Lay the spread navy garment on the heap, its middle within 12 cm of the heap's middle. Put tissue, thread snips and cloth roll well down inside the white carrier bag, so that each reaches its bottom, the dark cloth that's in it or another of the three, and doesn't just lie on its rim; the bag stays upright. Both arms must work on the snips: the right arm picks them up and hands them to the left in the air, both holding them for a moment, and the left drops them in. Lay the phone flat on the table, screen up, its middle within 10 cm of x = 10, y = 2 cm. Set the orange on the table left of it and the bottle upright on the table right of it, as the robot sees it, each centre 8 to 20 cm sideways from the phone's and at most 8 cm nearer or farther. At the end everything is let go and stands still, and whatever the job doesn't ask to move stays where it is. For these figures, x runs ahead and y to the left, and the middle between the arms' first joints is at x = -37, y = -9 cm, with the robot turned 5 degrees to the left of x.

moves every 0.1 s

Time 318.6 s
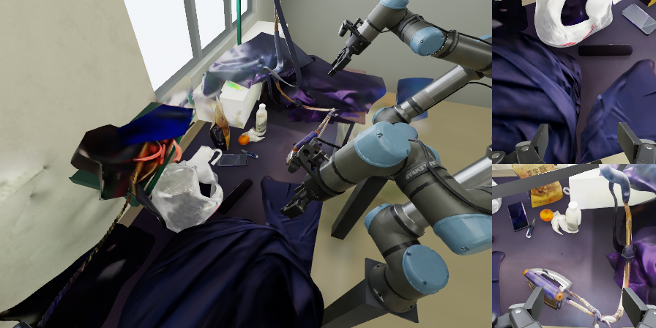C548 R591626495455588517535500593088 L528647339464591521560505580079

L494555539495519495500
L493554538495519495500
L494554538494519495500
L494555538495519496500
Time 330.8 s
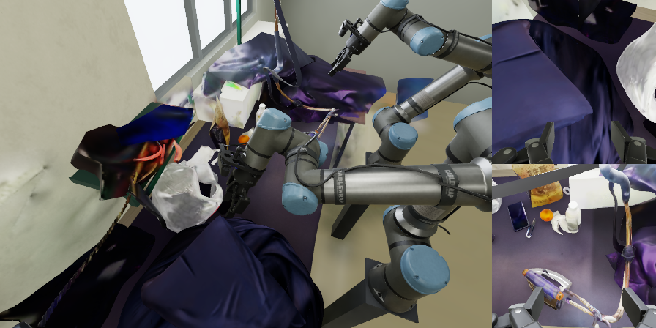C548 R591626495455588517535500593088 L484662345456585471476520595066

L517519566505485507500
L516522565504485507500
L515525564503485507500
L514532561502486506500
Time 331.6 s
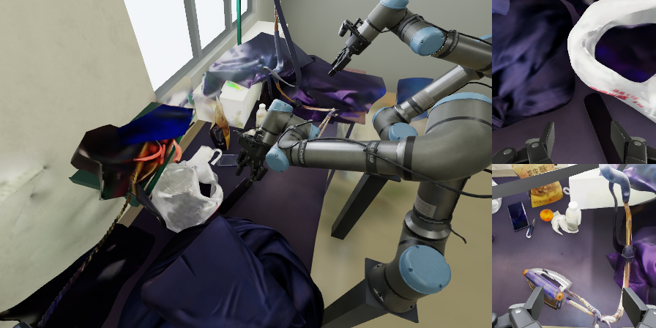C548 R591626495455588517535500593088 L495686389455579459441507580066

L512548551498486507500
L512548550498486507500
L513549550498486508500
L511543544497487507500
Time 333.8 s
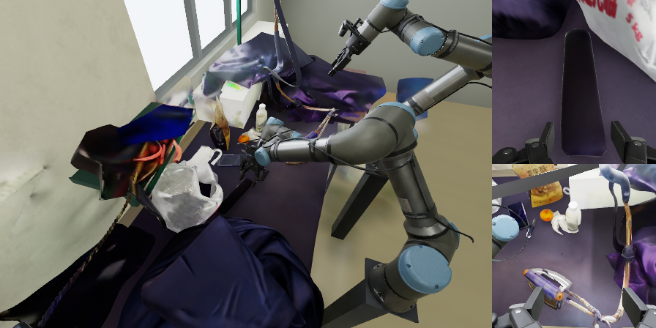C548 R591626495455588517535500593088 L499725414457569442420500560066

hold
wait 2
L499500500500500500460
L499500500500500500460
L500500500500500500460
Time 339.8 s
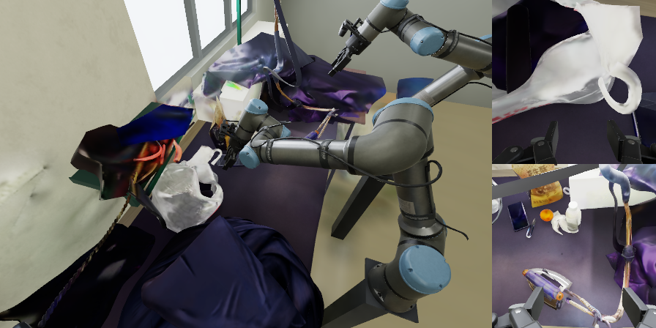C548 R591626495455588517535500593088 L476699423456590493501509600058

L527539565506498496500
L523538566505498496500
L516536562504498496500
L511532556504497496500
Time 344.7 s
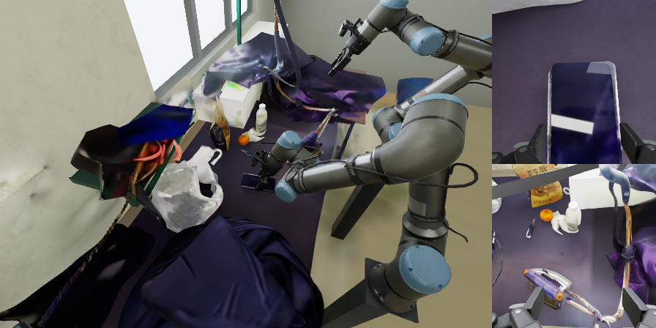C548 R591626495455588517535500593088 L514722411464593508523500597081

L533508461500507501490
L525511471500505500490
L511514486
L506514493
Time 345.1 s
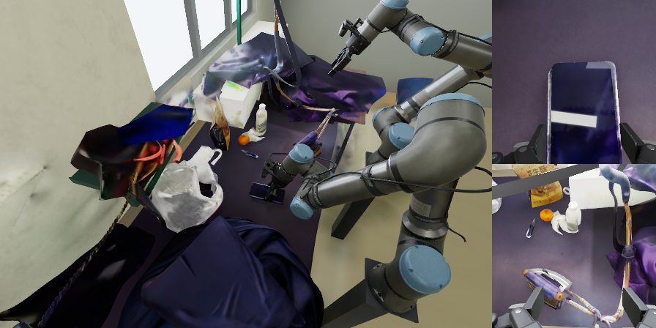C548 R591626495455588517535500593088 L522726401465593510529500596081

L500509499
L501505499
hold
hold
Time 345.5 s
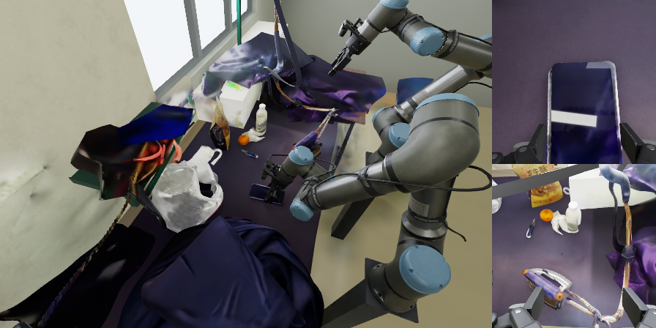C548 R591626495455588517535500593088 L522728401465593511529500596081

L500500500500500500514
L500500500500500500507
L500500500500500500507
hold
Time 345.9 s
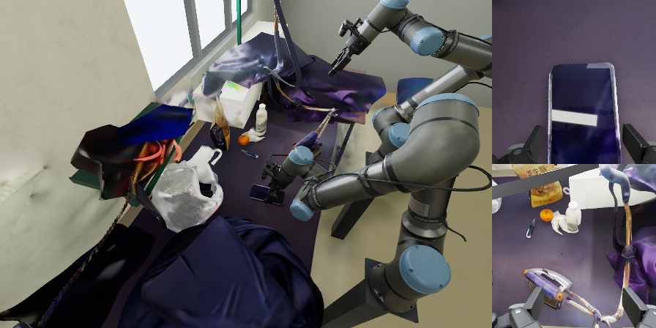C548 R591626495455588517535500593088 L522728401465593511529500596087

hold
hold
R496506498500500500461 L502494499
R492511496501501501461 L505487498
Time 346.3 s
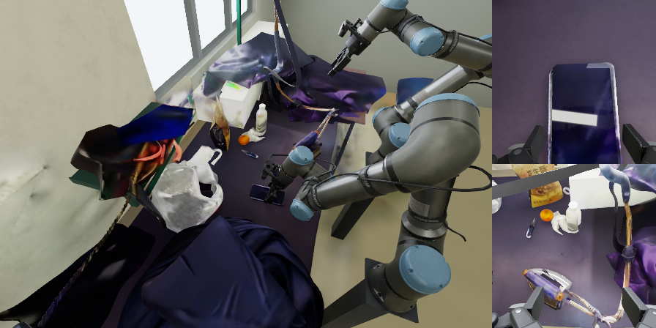C548 R591627495455588517536500593080 L523727401465593511529500596087

R482526492502502501462 L507472499503500500500
R476536489502502502476 L507462500505500500500
R467550484503503502491 L500449504512499498500
R463556482503503503500 L493444507517498497500
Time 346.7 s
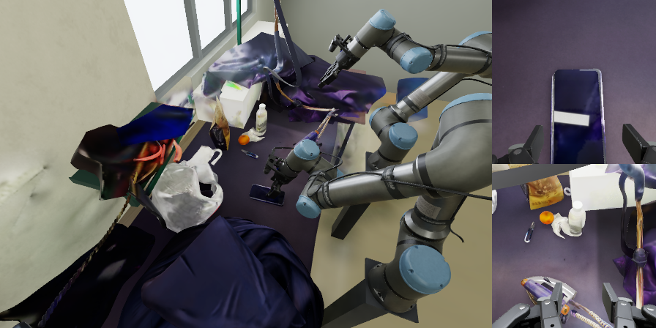C548 R581641490453586522539498592049 L524713401466592519528491596087

R459560480504504503500 L487438510522498496500
R459559482503504503500 L487437511523498497500
R457559481503504501500 L486436511523498496500
R456558482502504500500 L487437511523497496500
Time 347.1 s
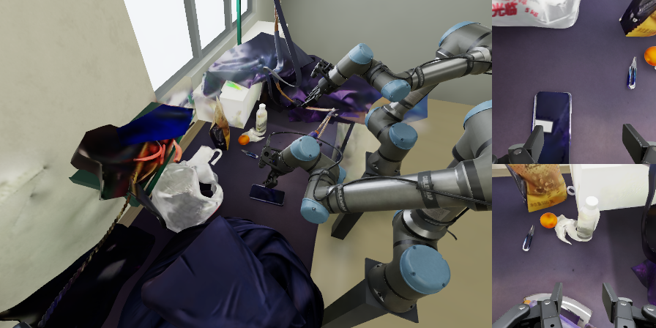C548 R568659484452584527543496590049 L520693405469586541525466591087

R454557482501504499500 L488443509520498496500
R454556483501504499500 L490450508518498497500
R452555483500504497500 L492464505512499498500
R451554483499504496500 L495475504509499499500
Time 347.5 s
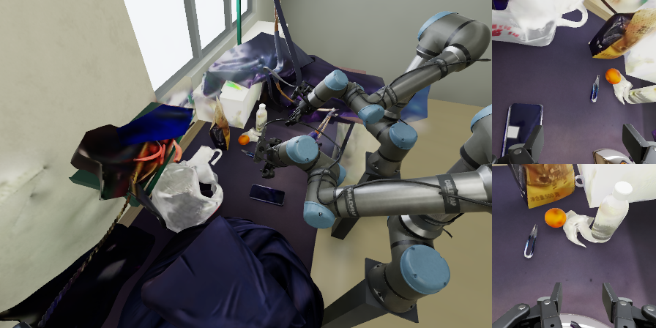C548 R549683477456584530548494588049 L516674408471575560521444580087

R449551483498504495500 L498488502504500500500
R448551483498504495500 L499494501
R446548485496504493500
R445546486493504491500
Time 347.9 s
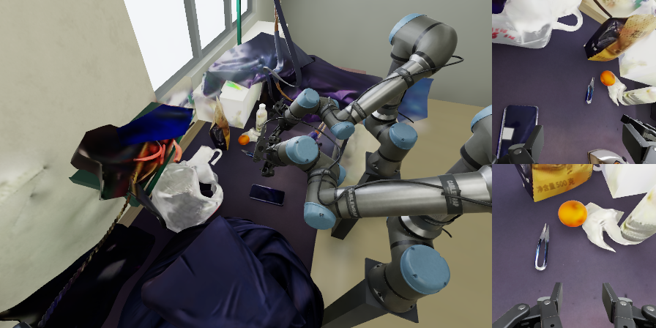C548 R530701471464589529552493585049 L515673408472574561521442579087

R444539490489504487500
R444535491487504485500
R450524495485503484500
R457519497485502485500
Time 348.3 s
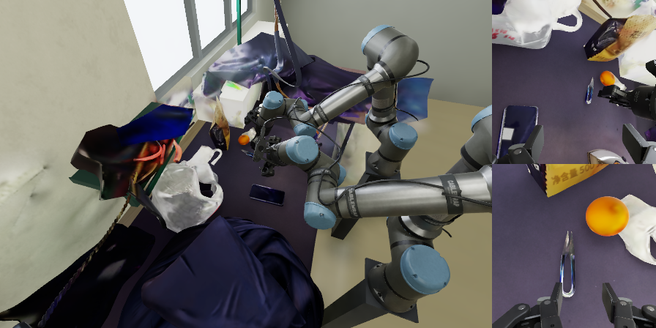C548 R512711468480596517554497584049 L515672408471573561521442579087

R471510500489501489500
R479507500492501492500
R492503500497501496500
R496502500
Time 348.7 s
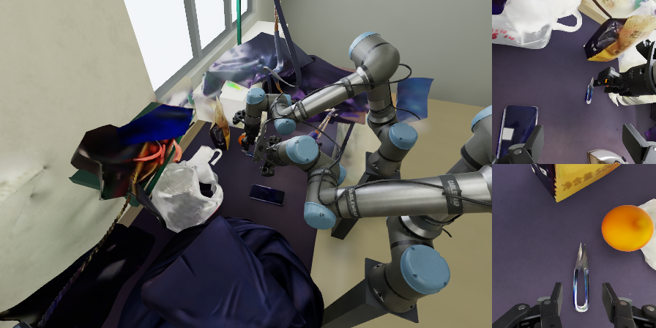C548 R503714468491599506555500583049 L515672408471573562521442579087

hold
hold
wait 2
R500507500
R500514501500502500500
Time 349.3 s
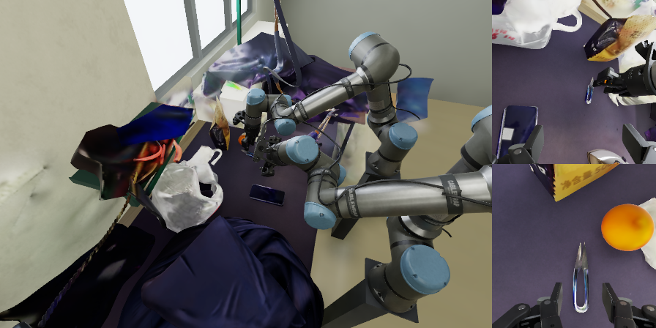C548 R504715468491599506556500583049 L515672408471573562521442579087

R499523501
R498527502
R498526502
R499521503
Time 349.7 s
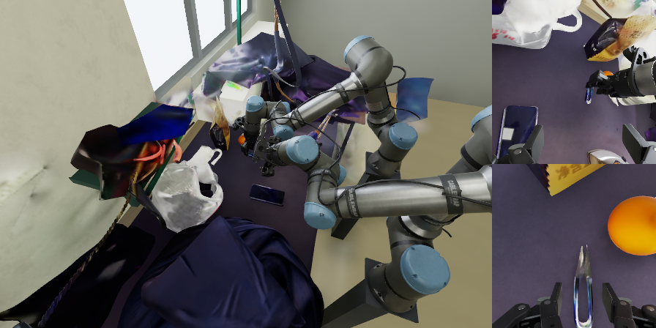C548 R503723468492599506557500582049 L515672408471573562521442579087

R500512502
R500505502
hold
hold
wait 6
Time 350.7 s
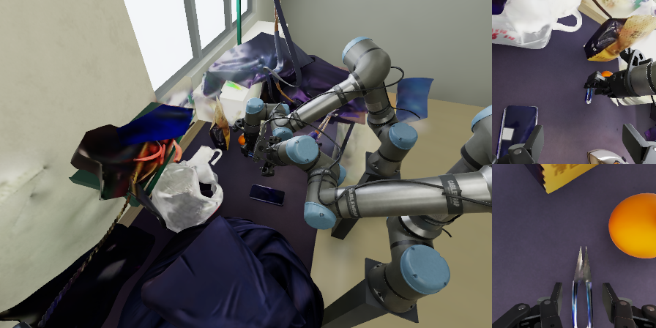C548 R503726468492599506557500582049 L515672408471573562521442579087

R500500500500501500460
R500500500500501500460
R500500500500500500460
R500500500500500500467
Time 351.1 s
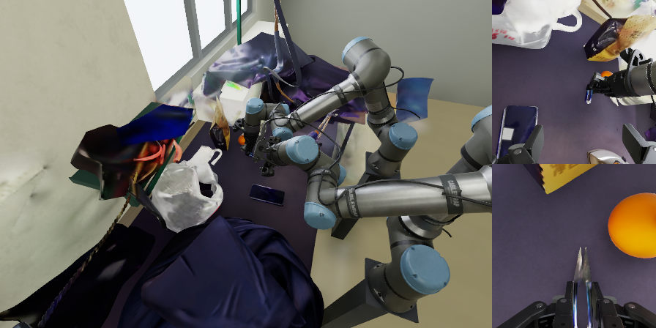C548 R503726468492599506557500582023 L515672408471573562521442579087

R500500500500500500478
R500500500500500500478
R500500500500500500478
hold
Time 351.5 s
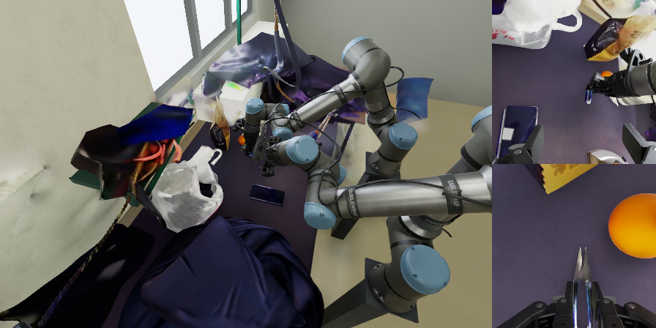C548 R503726468492599506557500582023 L515672408471573562521442579087

R500493499499500500490 L498506505500500500460
R500486498498500501490 L495513511500500500460
R499478486491499503490 L490527522500500500460
R497474476484498506490 L486536529500500500462
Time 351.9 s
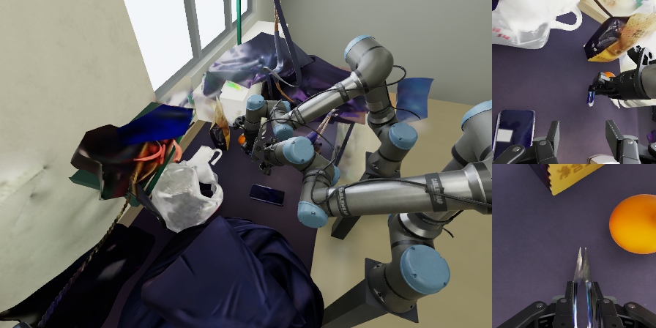C548 R503722466490599500557506582023 L513678413471573562521442579051

R495471463476496508490 L488534527500500500478
R494468458473496510490 L491525520500500500487
R494466454470496511490 L496512509
R494465455470496511490 L498506504
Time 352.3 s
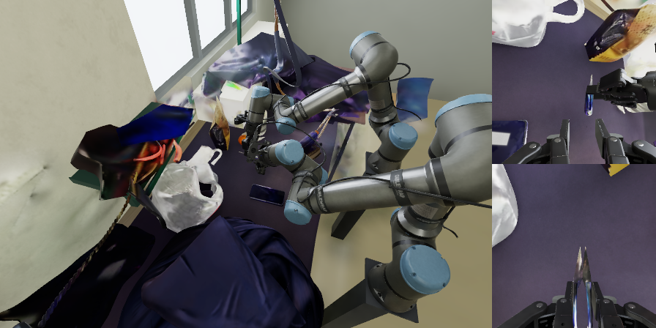C548 R501711450479592466550540577023 L510686419471573562521442579033

R494465455470495511490
R494465455470495511490
R496472459473496509490
R496475465477497507490
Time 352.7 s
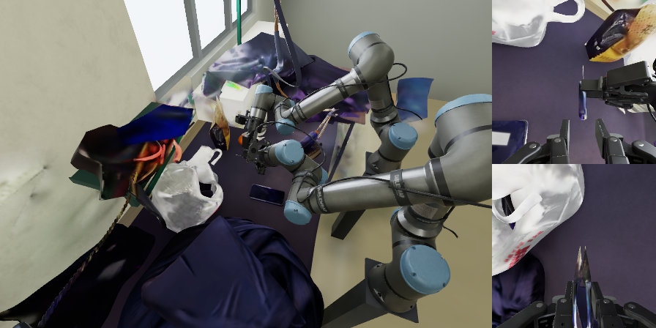C548 R498699435472570434539571559023 L510686419471573562521442579033

R497483475484498505490
R498488483489498504490
R500495493495499502490
R500498497
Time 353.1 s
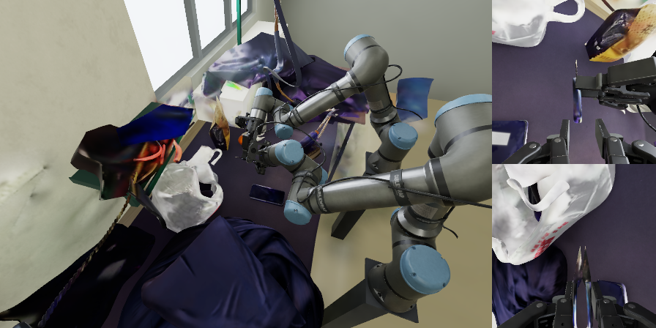C548 R498695429470560425535579550023 L510686419471573562521442579033

hold
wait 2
L498505503
L495510507
L491519513
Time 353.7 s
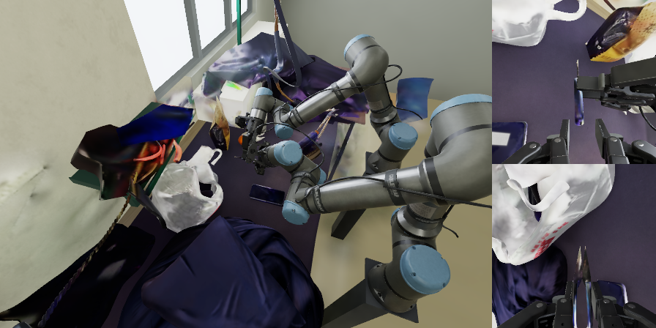C548 R498694429470560425535580550023 L509688420471573562521442579033

L487524517
L489523516
L492517513
L497507507
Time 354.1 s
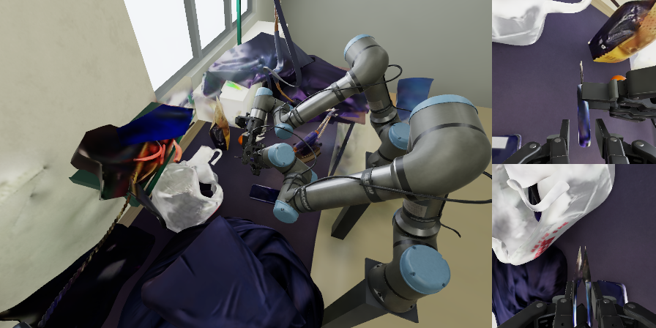C548 R498694429470560425535580550023 L506695426471573562521442579033

L498503503
hold
hold
L500499500500500500467
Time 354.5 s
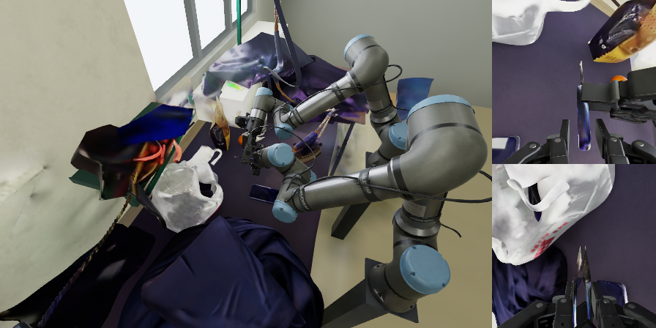C548 R498694429470560425535580550023 L505696427471573562521442579032

L499499500500500500467
L499499500500500500468
L499499500500500500484
L500500500500499500488
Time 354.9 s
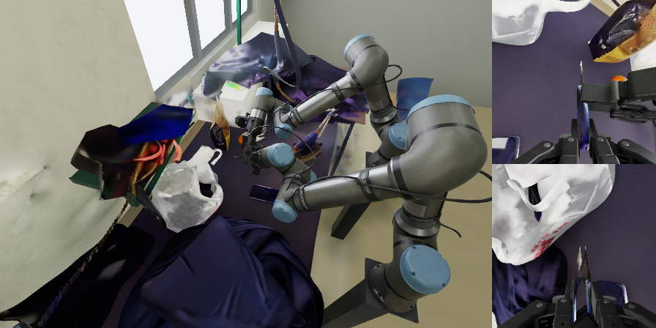C548 R498694429470560425535580550023 L505696427471573562521442579012

L500500500500499500488
L500500500500500500488
hold
hold
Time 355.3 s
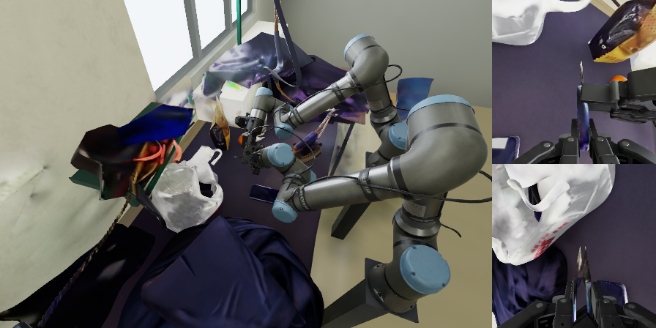C548 R498694429470560425535580550023 L505696427471573562521442579012

hold
hold
hold
R500500500500500500521
R500500500500500500521
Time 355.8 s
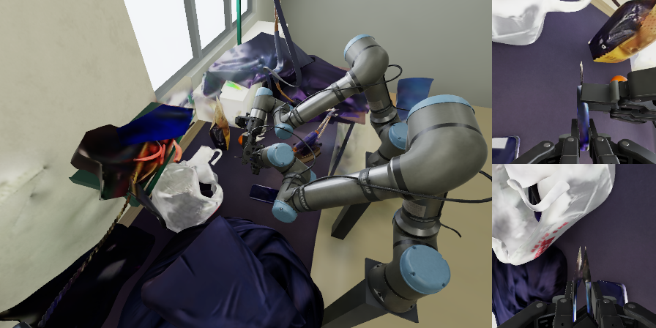C548 R498694429470560425535580550027 L505696427471573562521442579012

R500500500500500500521
R500500500500500500514
hold
hold
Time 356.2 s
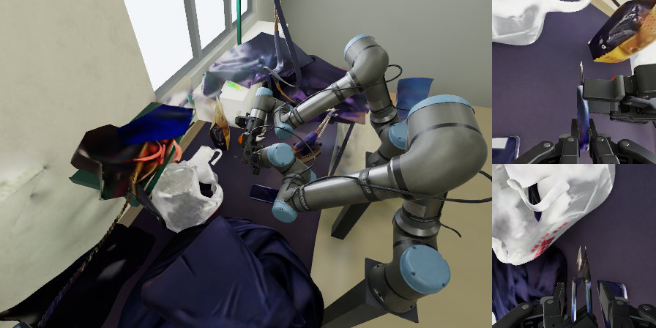C548 R498694429470560425535580550044 L505696427471573562521442579012

hold
R503496506500500500540
R505492512500500500540
R513496524500503506540 L494499497497499501490
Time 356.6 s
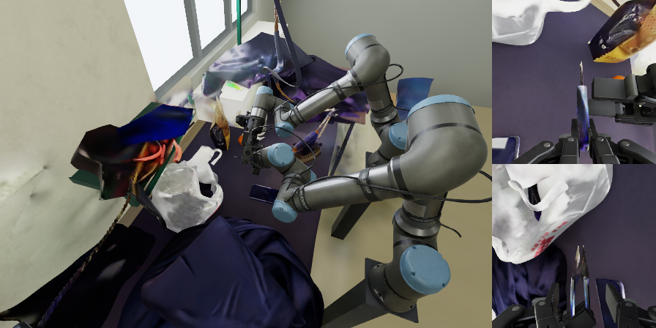C548 R499693431470559425535580550063 L505696427471574561521442579012

R517502531500506512531 L488498494495498503490
R525509544507508517520 L472496486489496506490
R527509551514509517508 L462494481485494508490
R529505558521508515500 L449493475480492511490
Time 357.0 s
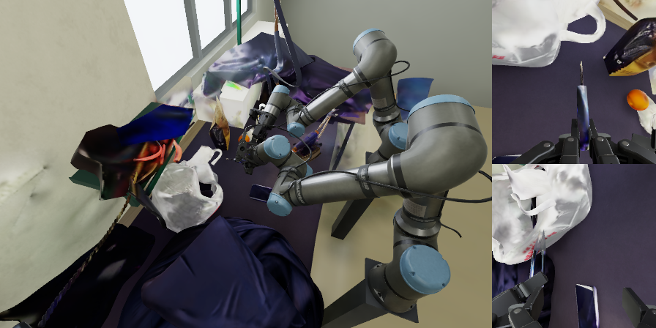C548 R507696444454559433525581553088 L497695422464578551520453586012

R528502558523508512500 L445495472478491512490
R528498560524507510500 L441495470476491512490
R528498560525507510500 L441494470476491512490
R527496560525506509500 L444495472477492511490
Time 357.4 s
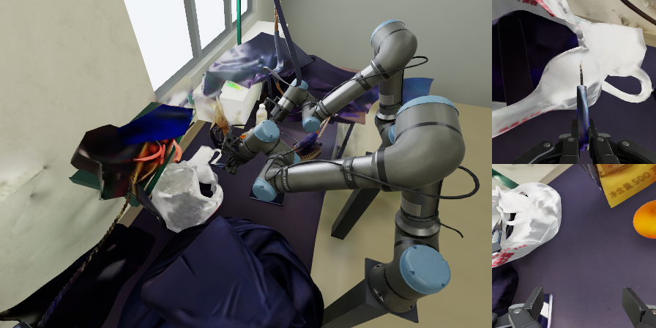C548 R518697468439568460520562575088 L473692410446582519514486598012

R527496559526506508500 L447497473479493510490
R526494560527506507500 L452500476482493508490
R526493560528506506500 L456502478484494507490
R525490559528506504500 L462507483489494507490
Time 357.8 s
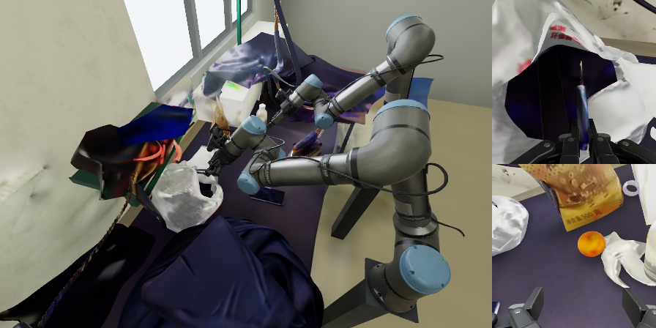C548 R527695489431572489522535591088 L456692402437577496505510599012

R524490559528506503500 L465511485492495507490
R521489553526505503500 L469516489497495507490
R519491548523504503500 L469518489498495507490
R514493534516503502500 L476518492500495506490
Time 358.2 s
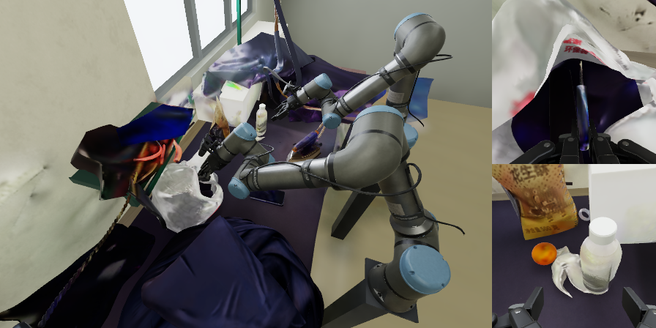C548 R535692508429569515527507596088 L444697397431571488498515599012

R510495525511503501500 L480515493500496505490
R505496511505502501500 L490508497501498502490
R502497505 L495504499
R500498501
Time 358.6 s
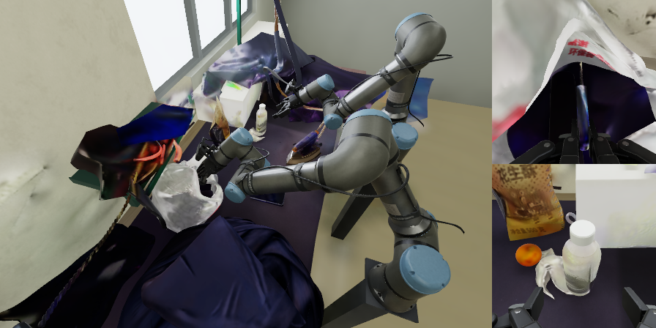C548 R537692512429567521529500596088 L441700396429569487495514599012

hold
hold
hold
L500500499500500500530
L500500499500500500530
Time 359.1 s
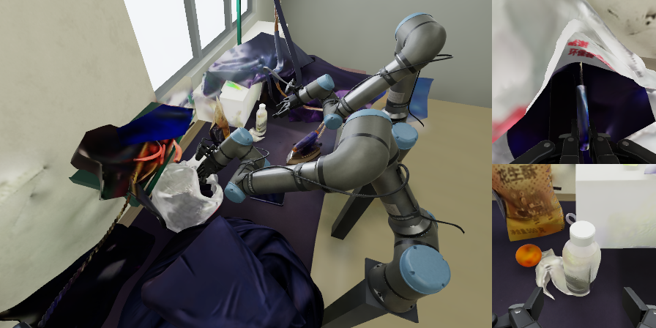C548 R537691512429567521529500596088 L440700396429569487495514599016

L500500500500500500530
L500500500500500500520
L500500500500500500508
hold
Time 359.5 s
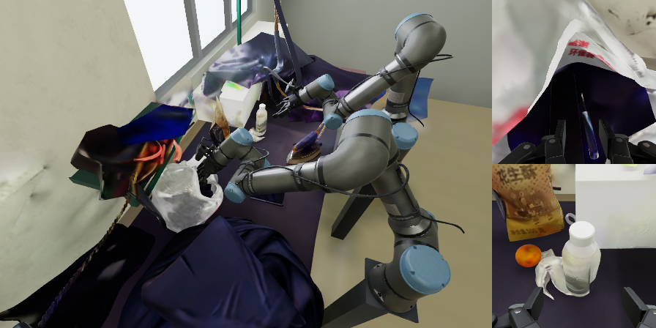C548 R537691512429567521529500596088 L440700396429569487495514599041

hold
R495502501 L506495501
R490505503 L511490502
R477512507 L524477502
R468517510 L532468502
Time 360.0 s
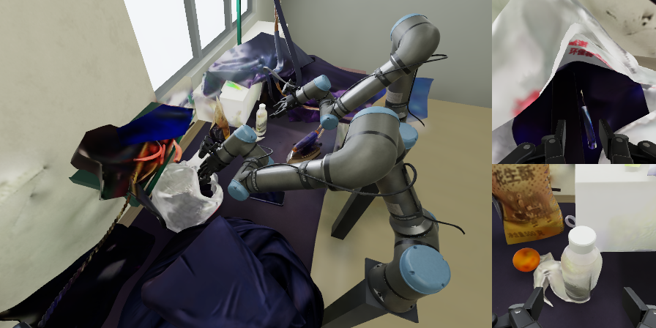C548 R531693514429567522529500596088 L446695397429569487495514599041

R464519511 L540461499
R467518510 L541460496
R476514507 L533468495
R482511505 L524477496
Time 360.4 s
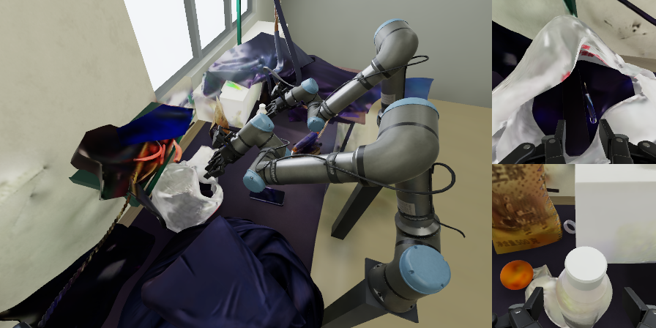C548 R521698517429567521529500596088 L458684396429569487495514599041

R492506503 L510489498
R496504501 L505494499
R500502500
R500502500
hold
R500502499
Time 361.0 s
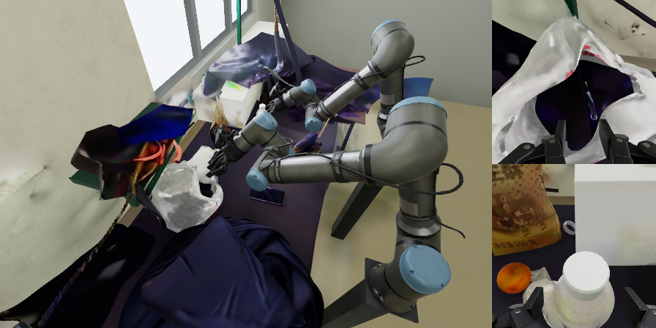C548 R519700518429567521529500596088 L461681395429569487495514599041

hold
hold
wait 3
R500500500500500500460
R500500500500500500460
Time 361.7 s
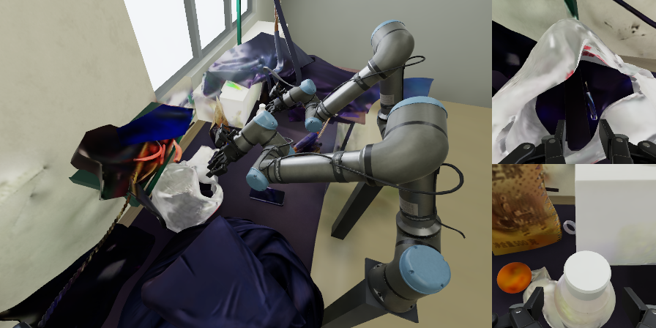C548 R519700517429567521529500596087 L461681395429569487495514599041

R500500500500500500460
R500500500500500500460
R500500500500500500460
R500500500500500500460
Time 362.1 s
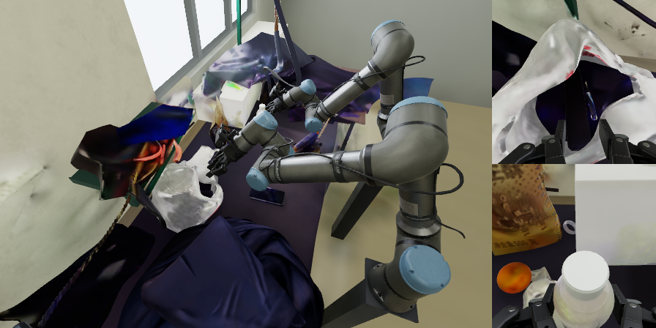C548 R519700517429567521529500596062 L461681395429569487495514599041

R498496506500500500460 L503498495500502500500
R496492512 L507495491500503499500
R503483515505500499490 L516489478500507498500
R510476512509500499490 L523485470501509497500
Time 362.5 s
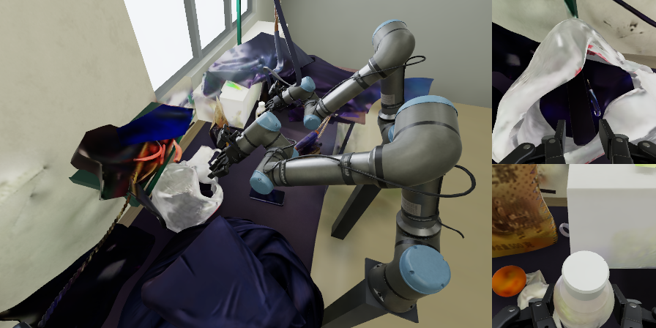C548 R519697521429567523529497596062 L465678391429570491501514599041

R518473493512501499490 L532479457501513497500
R519475475510500499490 L536476453502515496500
R515483448504500500490 L539474449501516496500
R510488435499499501490 L538474450501516496500
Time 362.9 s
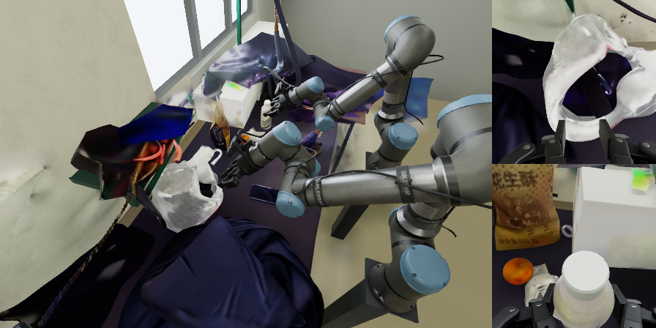C548 R525690510430565530529488595062 L478669374432573505520512597041

R506495423496499501490 L539475449501516496500
R506495424496498501490 L539475448502516495500
R505497425495499501490 L539475449502516495500
R506497425495499501490 L539474450502516496500
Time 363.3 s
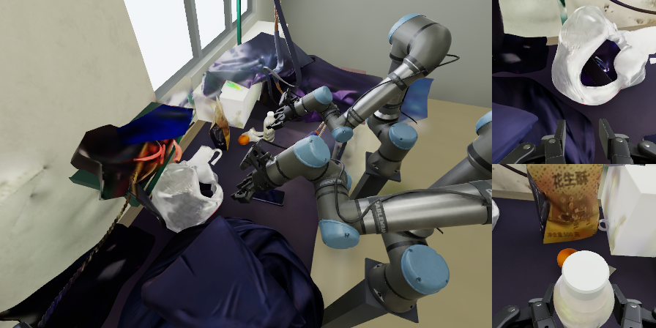C548 R527689482429566525527493596062 L492660355439577520540508591041

R506500424496499501490 L539475450501516496500
R507501424497499501490 L539475449501516496500
R507505424497499501490 L539475449501516496500
R508505425 L539474449502516496500
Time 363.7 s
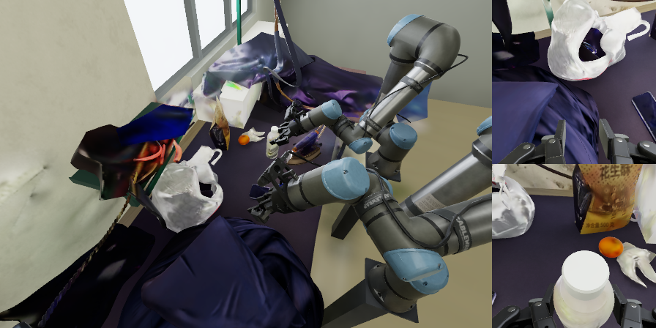C548 R530691454429567521526497596062 L507650337449580532558504582041

R508508428498499501490 L534476455502514496500
R508508432498499501490 L530479460501513497500
R506512449 L520485472501509498500
R504514463 L514489480500506499500
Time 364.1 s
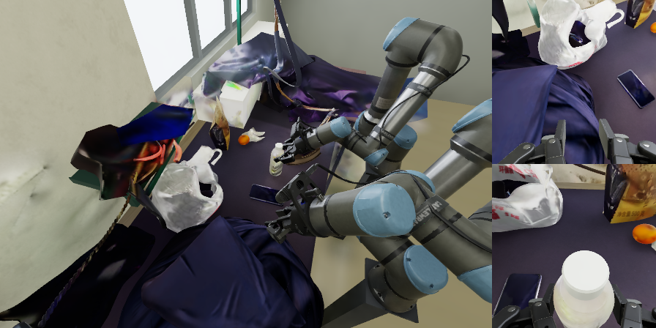C548 R533695432428567519525500597062 L517643324457581541569500572041

R502516483 L506496491
R500515491 L502499496
R500509499
R499503499
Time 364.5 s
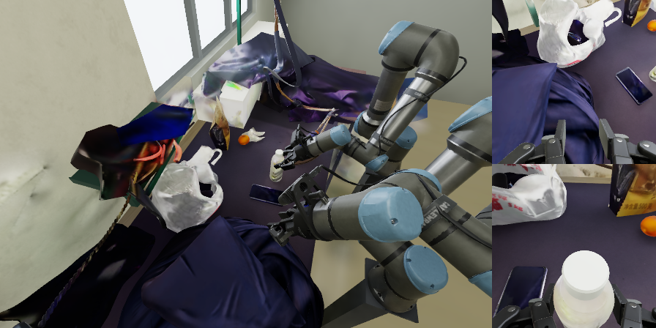C548 R533700428428567519525499597062 L518642322458581541570501571041

hold
hold
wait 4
R500499501499500500526
R500499501499500500526
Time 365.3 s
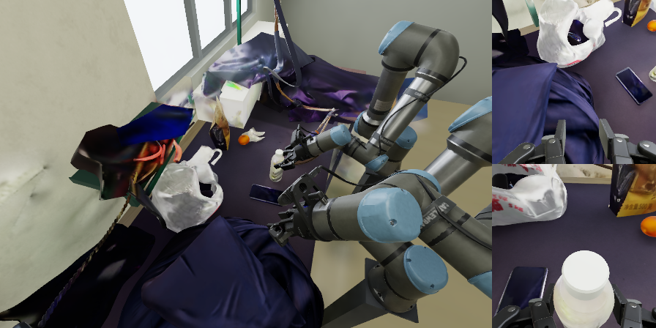C548 R533699428428567519525500597065 L518643322458581541570500571041

R500500500500500500526
R501501500500500500520
R501501500500500499508
hold
